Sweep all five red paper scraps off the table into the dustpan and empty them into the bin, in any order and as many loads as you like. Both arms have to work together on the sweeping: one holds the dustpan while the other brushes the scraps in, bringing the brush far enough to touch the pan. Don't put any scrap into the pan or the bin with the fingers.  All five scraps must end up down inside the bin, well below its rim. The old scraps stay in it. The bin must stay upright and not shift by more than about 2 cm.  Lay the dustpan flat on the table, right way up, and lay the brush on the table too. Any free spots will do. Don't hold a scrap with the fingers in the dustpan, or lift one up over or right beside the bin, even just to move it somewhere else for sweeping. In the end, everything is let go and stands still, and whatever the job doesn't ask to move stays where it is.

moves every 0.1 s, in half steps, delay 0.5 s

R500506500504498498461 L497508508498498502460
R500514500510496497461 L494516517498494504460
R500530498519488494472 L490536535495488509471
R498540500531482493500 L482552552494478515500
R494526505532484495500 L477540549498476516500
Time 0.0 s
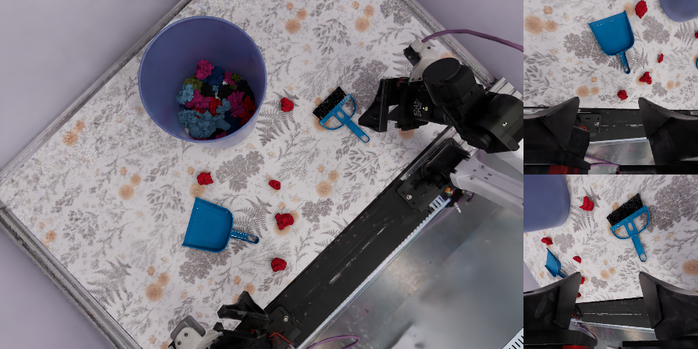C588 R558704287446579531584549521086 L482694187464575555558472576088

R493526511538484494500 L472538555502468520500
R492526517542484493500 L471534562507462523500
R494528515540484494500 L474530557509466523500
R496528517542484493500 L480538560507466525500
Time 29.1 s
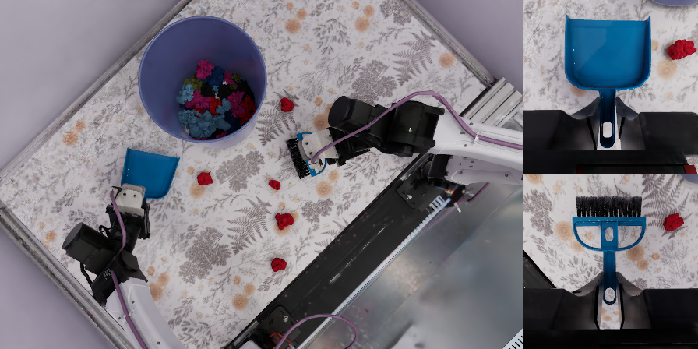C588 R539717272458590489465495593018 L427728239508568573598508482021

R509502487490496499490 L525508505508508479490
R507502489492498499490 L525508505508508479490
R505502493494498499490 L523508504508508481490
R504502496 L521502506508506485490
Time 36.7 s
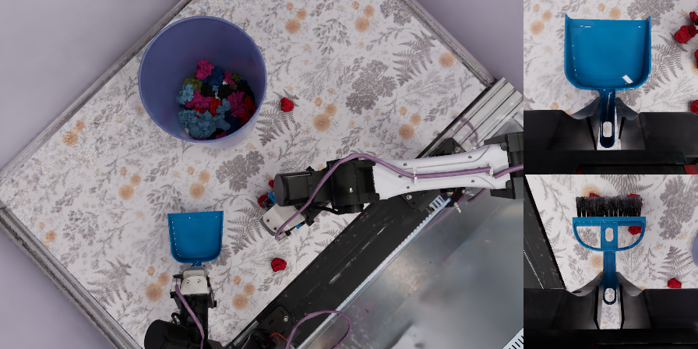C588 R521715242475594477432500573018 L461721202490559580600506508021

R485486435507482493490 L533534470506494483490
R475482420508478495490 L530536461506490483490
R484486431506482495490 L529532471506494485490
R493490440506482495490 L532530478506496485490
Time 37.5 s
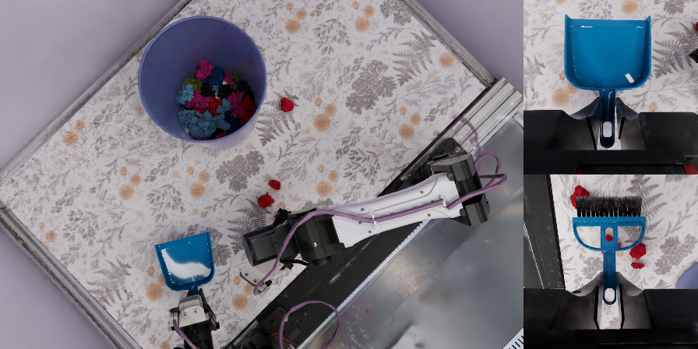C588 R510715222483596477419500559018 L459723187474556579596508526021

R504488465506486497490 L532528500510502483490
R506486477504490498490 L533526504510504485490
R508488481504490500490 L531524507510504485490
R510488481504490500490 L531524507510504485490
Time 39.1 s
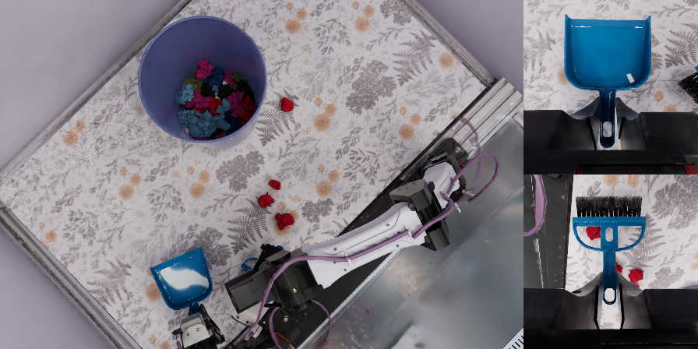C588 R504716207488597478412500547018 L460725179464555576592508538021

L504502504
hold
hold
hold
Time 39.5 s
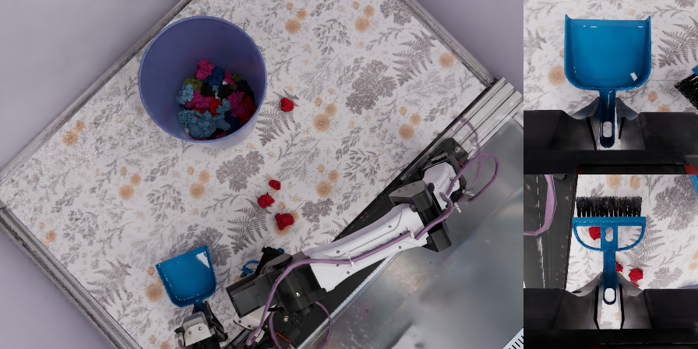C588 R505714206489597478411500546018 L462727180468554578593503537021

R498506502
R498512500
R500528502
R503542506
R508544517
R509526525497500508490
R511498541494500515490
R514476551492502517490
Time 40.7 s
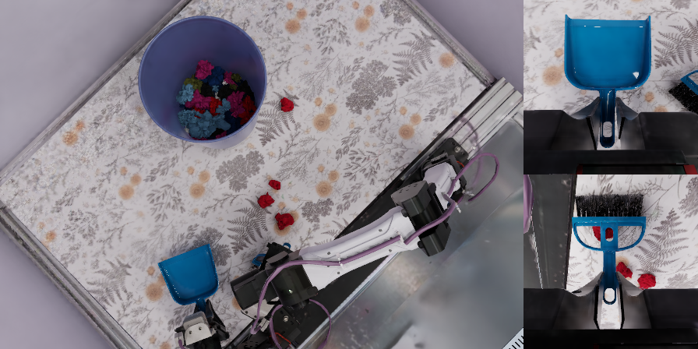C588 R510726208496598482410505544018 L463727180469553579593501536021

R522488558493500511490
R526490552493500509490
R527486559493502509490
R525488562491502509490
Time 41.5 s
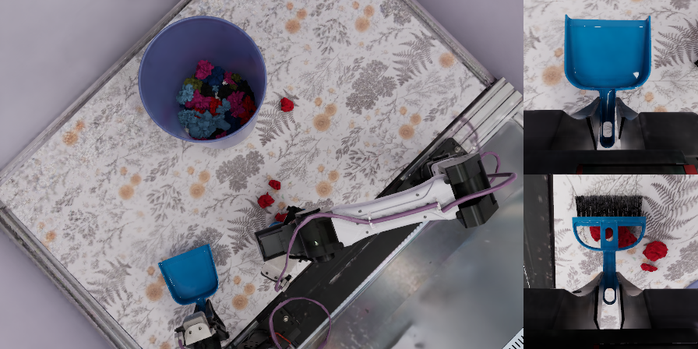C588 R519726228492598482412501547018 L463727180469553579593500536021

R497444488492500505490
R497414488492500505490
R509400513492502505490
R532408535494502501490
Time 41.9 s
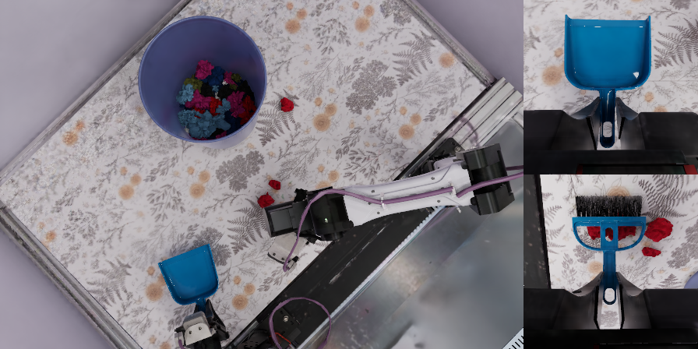C588 R523725237490598482412500548018 L463727180469553579593500536021

R552432557494500497490
R555444564496502496490
R546452555
R536466534494498501490
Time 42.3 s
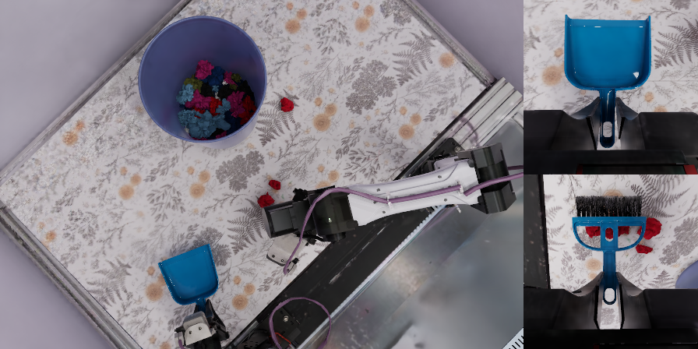C588 R520719236487597481412498547018 L463727180469553579593500536021

R530452519494496501490
R526432513494498499490
R521436506492498501490
R514452502492500503490
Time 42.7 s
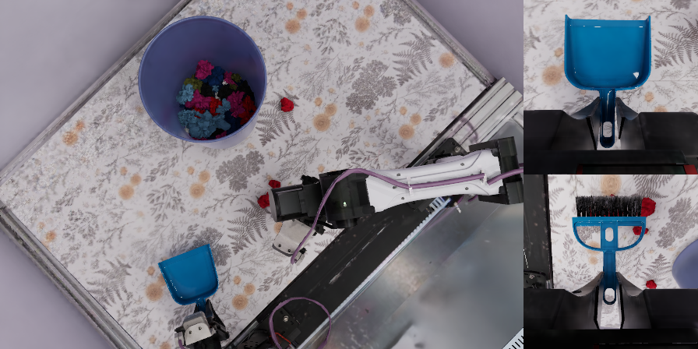C588 R524710244487597481413498548018 L463727180469553579593500536021

R520484500494500497490
R520492500494502497490
R514492498494502499490
R510492499494502501490
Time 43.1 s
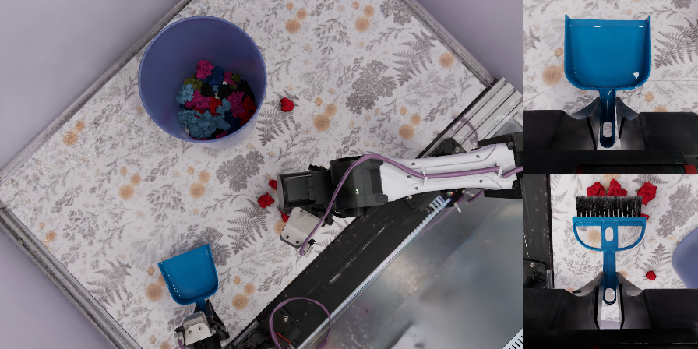C588 R527703248488597481412498547018 L463727180469554579593500536021

R510492499
R508492499
R506494499
R504500500
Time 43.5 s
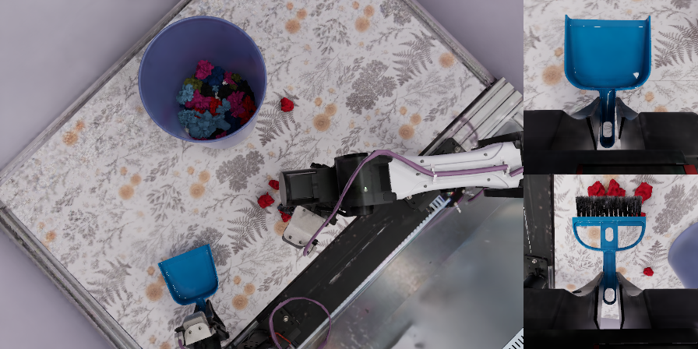C588 R528700248488597481412498547018 L463727180469554579593500536021

R502504500
R502508502
R502506502
R500506502
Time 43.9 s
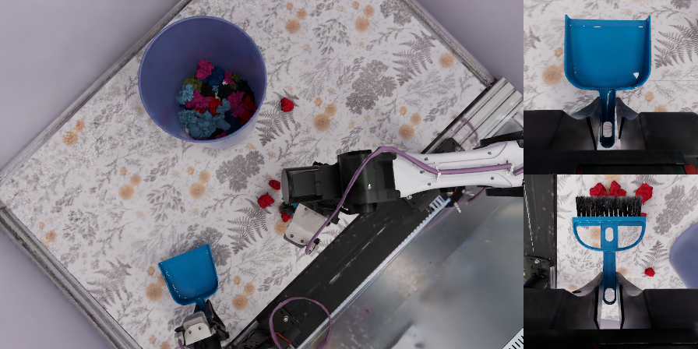C588 R528699248487597479412498547018 L463727180469554579593500536021

hold
hold
hold
R500508502 L507500505500506500490
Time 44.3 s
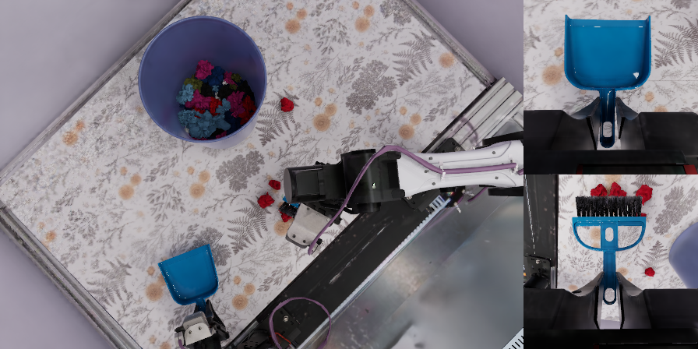C588 R529699248486597478412498547018 L463727180469554579593500536021

R501512506498500500490 L513504511500512500490
R506526513494502503490 L530508521498526500490
R508532519489502505490 L547514529498536500490
R506536521485502512490 L562518535498546500490
R500532520484500518490 L572520536498550498490
R496534517484498520490 L574518534498554498490
R494534515484498522490 L574518530498554498490
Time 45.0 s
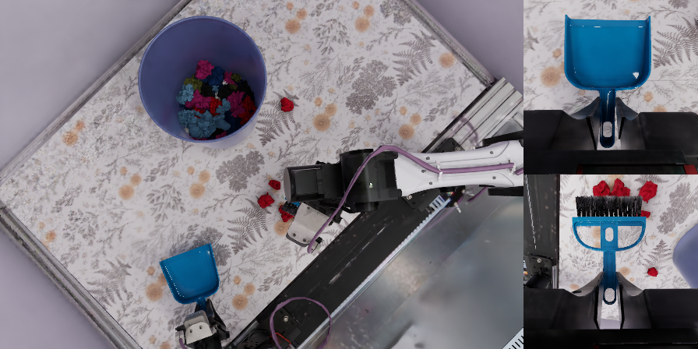C588 R530701249489597478412501548018 L464727181471554579594501534021

R492536515484498522490 L573518526498554496490
R494538515484498522490 L575518524498552496490
R492538515484498522490 L573516522500552498490
R492538515484498522490 L570514518500552498490
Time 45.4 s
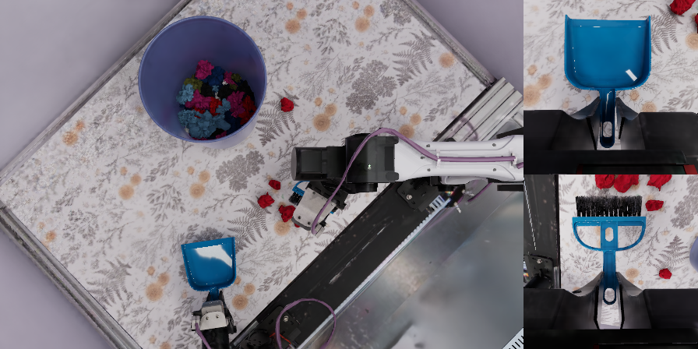C588 R535708253489596473414505551018 L472730186489555583599503511021

R491538513484498522490 L566512517502550500490
R491536513484498522490 L562510517502550500490
R502544504486498516490 L546512515502538502490
R508546495489496511490 L527512511500524504490
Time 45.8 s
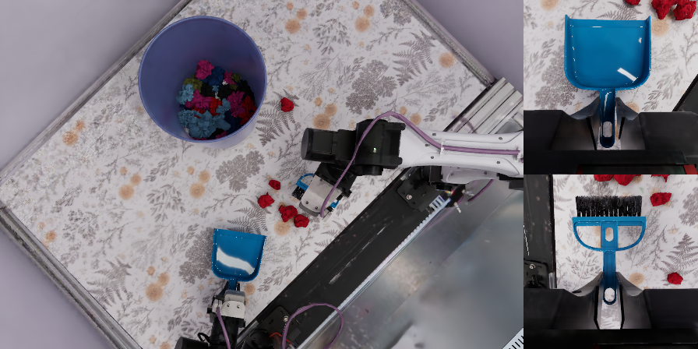C588 R538716257485593467415505553018 L483733191513557581598502483021

R511546489491496507490 L511510509500512504490
R503530488495496507490 L503508506500506504490
R478510486499496512490 L498514504492502505490
R462498484504496516490 L498518502489500507490
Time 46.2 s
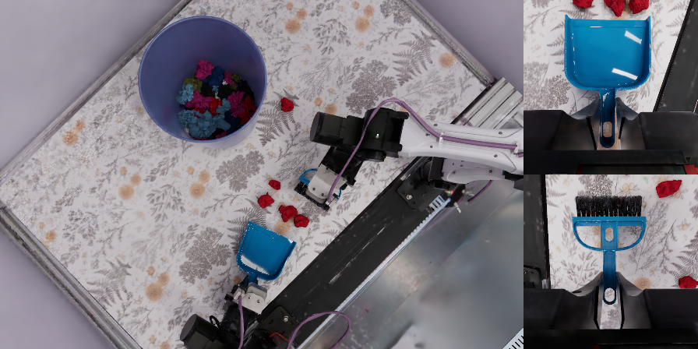C588 R541724261480590461417505555018 L494735193536558573590499457021

R460494480506498515490 L500520502487498507490
R462494480505498511490 L496516500489494505490
R466494486505500508490 L492508501492492503490
R469492493507502505490 L490502503496492502490
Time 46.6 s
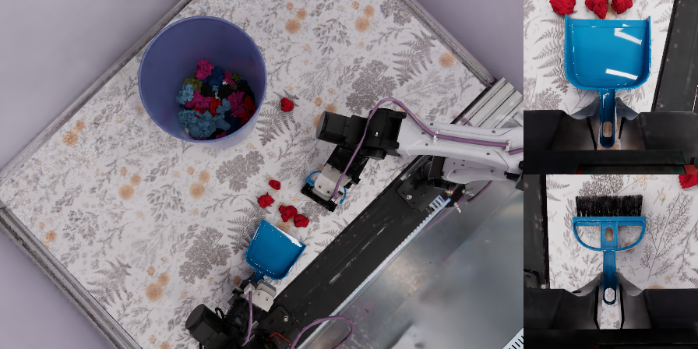C588 R545731260481589458417508554018 L497737194542558570586501448021

R467492496506502503490 L492500503496494502490
R463490494506502503490 L494500503
R459490494506502503490 L496500502
R466492498504502504490 L496498502
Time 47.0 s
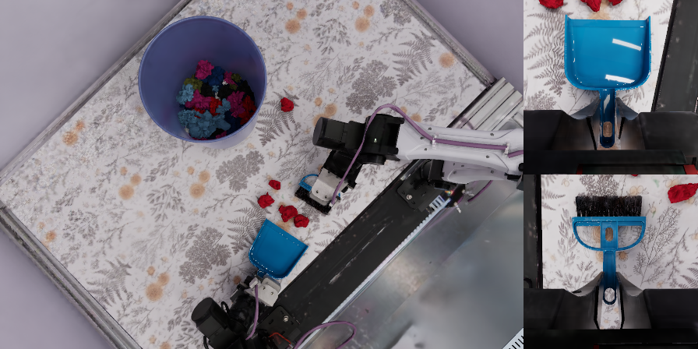C588 R541731258478588458415503553018 L498740194542563565584500446021

R472494499
R476494501
R476494501
R476494501
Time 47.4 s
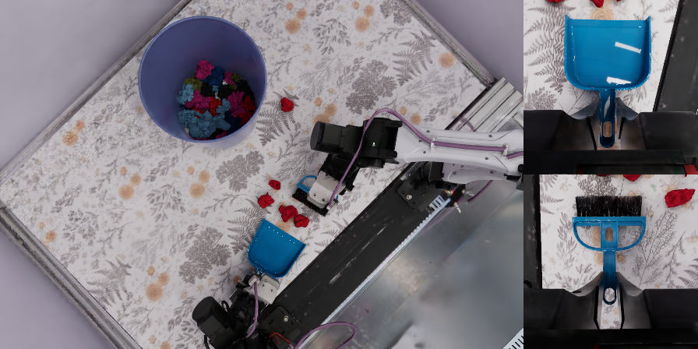C588 R540731257478589460415503553018 L497740194539565565586500448021

R478494500
R486496498
R494498499
hold
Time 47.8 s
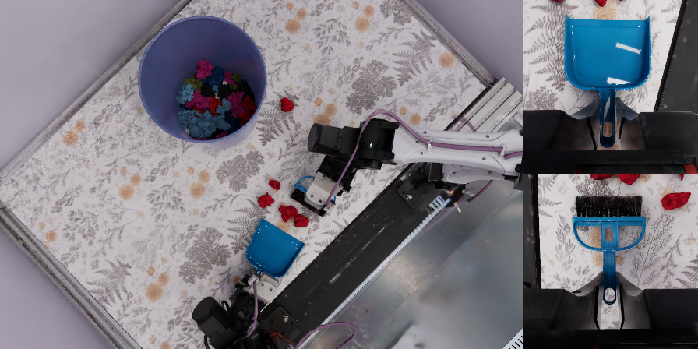C588 R539731257478589460415503553018 L497740194538565565586500449021

hold
hold
R491500493498502502490 L498502498498502502490
R483500488498504504490 L496504496496502502490
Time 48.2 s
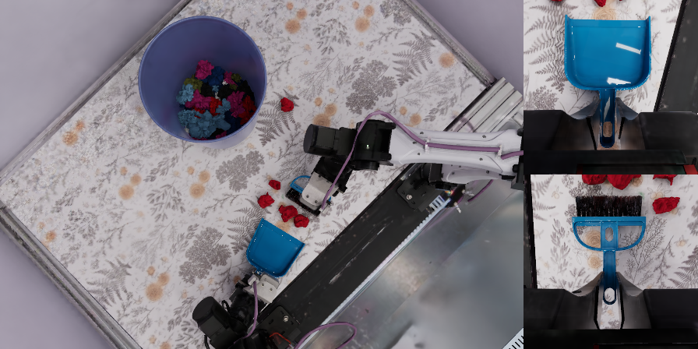C588 R536730257476589461415501553018 L497740194538565565586500449021

R470500469498504504490 L496504496
R465502454496504504490 L496502496
R464498448 L496500498
R468496451498504500490 L496500498
R469492459
R470492463 L496500498
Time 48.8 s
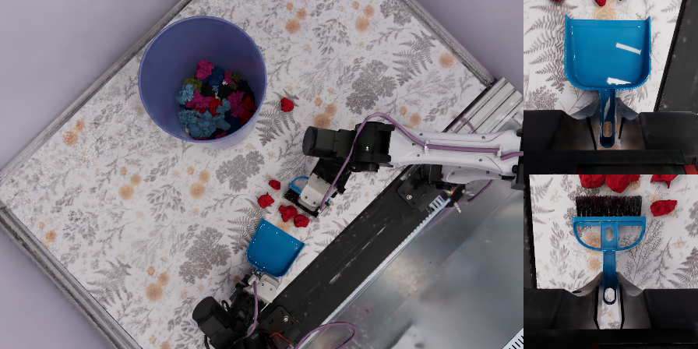C588 R535730255475589461416500554018 L497740194538565565586500449021

R472496465 L496500498
R474498467
R474498467 L498500496
R474498465
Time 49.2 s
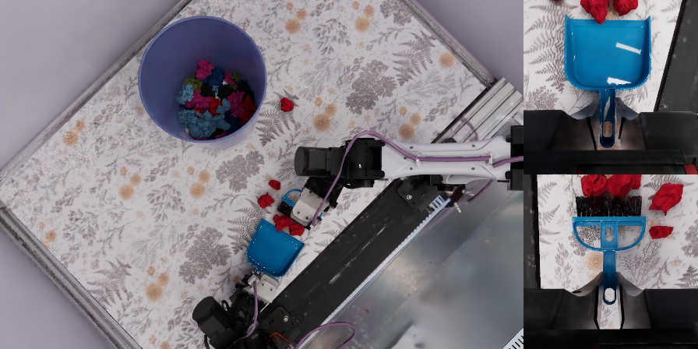C588 R530730247475588460415500553018 L497740194538565565586500449021

R474498465 L500502496
R474498465498502502490 L502504496
R477500472498500504490 L502504496
R480500480 L502504496
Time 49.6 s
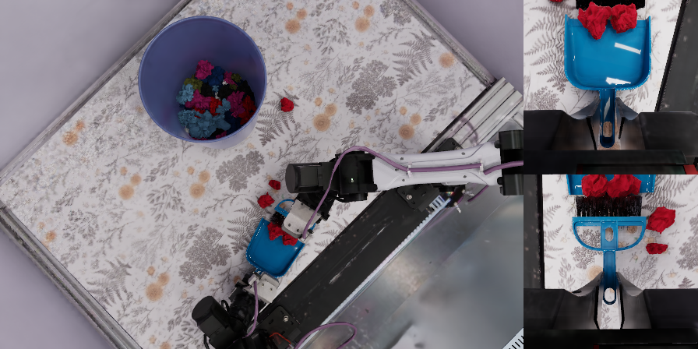C588 R526729241475589461416500554018 L496740195539566565585501448021

R495518492500500502490 L500504496
R510536499502500498490 L500504496
R514544502
R523552504503500492490
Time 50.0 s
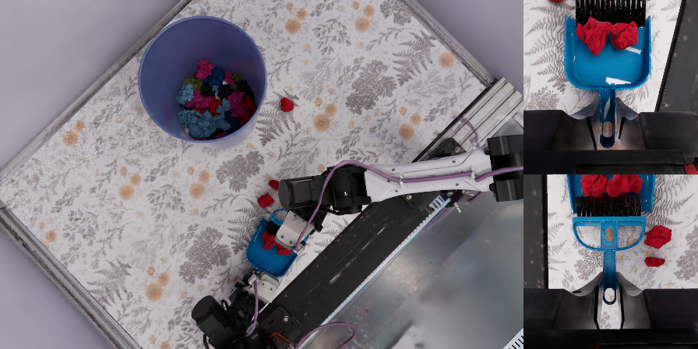C588 R523729235475588460416501554018 L496740194539566564585501448021

R523544506503500490490
R523534504503500490490
R522500518502500496490
R520470532500500500490
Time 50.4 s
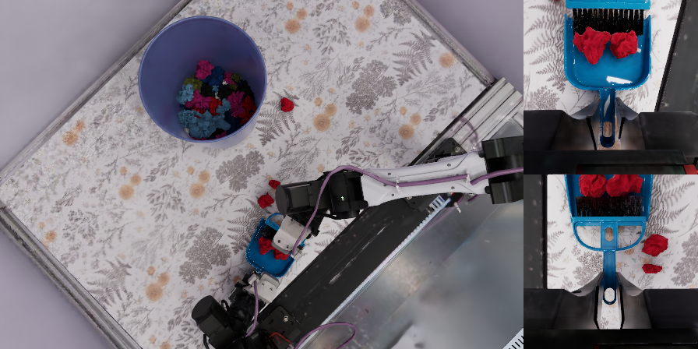C588 R521730234474588460416499554018 L496740194538566564585501448021

R520464534
R531442547 L495476509504500504490
R538424556 L490450517509500505490
R543428560498502504490 L472446523512504503490
